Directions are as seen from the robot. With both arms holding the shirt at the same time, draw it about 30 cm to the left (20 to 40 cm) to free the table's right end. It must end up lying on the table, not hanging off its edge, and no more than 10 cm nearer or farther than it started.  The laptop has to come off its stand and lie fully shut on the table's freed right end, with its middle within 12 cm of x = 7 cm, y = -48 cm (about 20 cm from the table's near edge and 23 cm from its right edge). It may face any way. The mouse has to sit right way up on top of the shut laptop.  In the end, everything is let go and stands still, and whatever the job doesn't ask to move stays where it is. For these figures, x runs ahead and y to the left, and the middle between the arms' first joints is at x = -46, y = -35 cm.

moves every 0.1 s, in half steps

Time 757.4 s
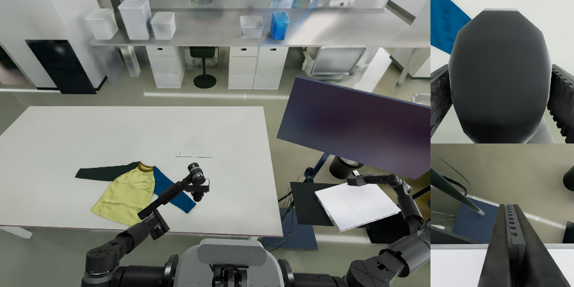C551 R709797420487586550597500525000e695710306 L470791395500600500600500496059e411762352

R502502492
R502502492
R500502490
R500502490
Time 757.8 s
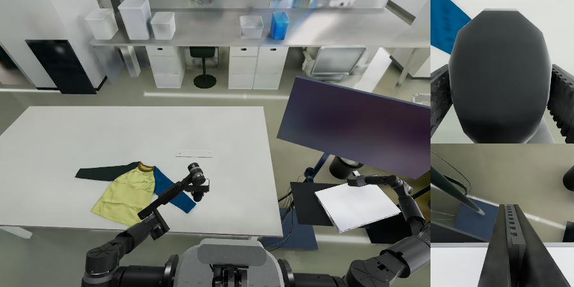C551 R709797419487586550597500525000e696709304 L470791395500600500600500496059e411762352

R502502494
R502502494
R502504492
R502502492
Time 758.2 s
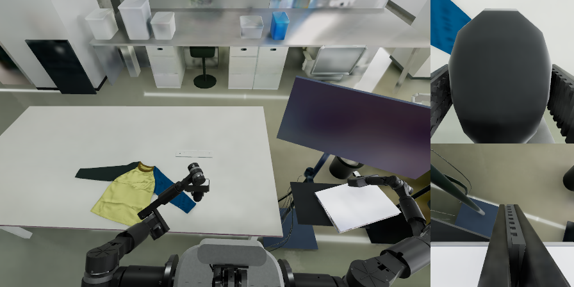C551 R709797419487585550597500525000e696709303 L470791395500600500600500496059e411762352

R500502492
R500504492
R502504492
R502502492
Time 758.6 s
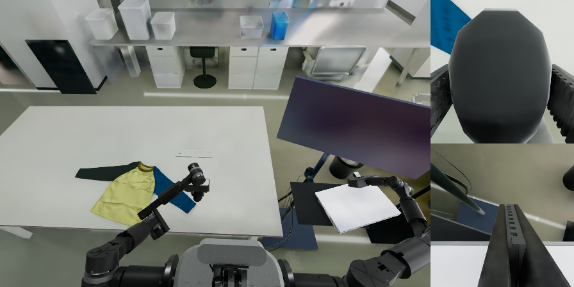C551 R709797418487585550597500525000e697709302 L470791395500600500600500496059e411762352

R502502492
R502504492
R500504492
R500504494
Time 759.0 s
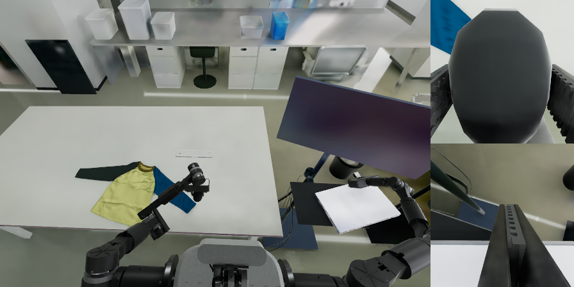C551 R709797417487585550597500525000e697708301 L470791395500600500600500496059e411762352

R502504494
R502504496
R500504496
R500504496
R500504496
R500504496
R502504496
R500504492
R498504490
R499506486
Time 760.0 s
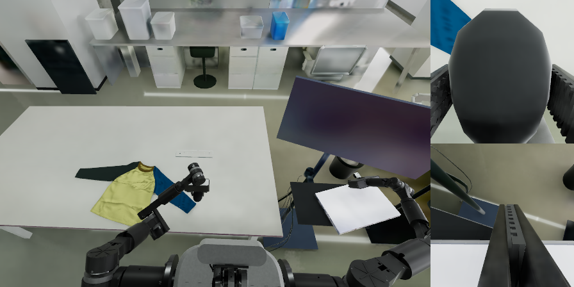C551 R709797416487585551597500525000e698708300 L470791395500600500600500496059e411762352

R497506484
R497506484
R499506484
R497508484
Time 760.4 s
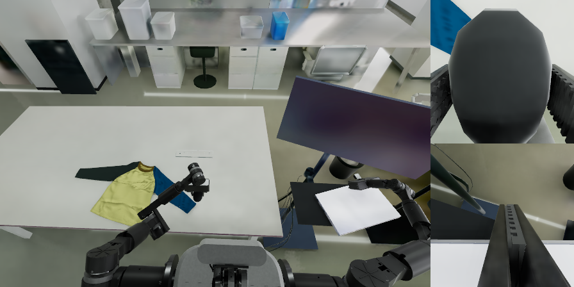C551 R708797414487585551597500525000e698707298 L470791395500600500600500496059e411762352

R497510482
R499508482
R497518470
R497508478
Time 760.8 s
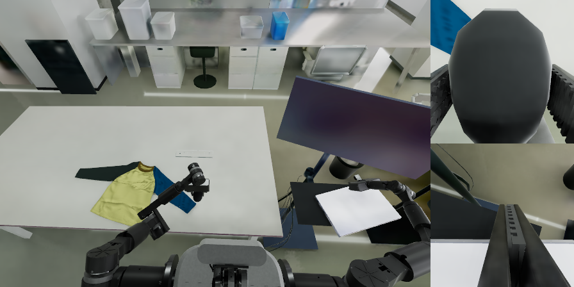C551 R708796412487585551597500524000e699706296 L470791395500600500600500496059e411762352

R497508480
R497510482
R496526462494498498500
R499508476
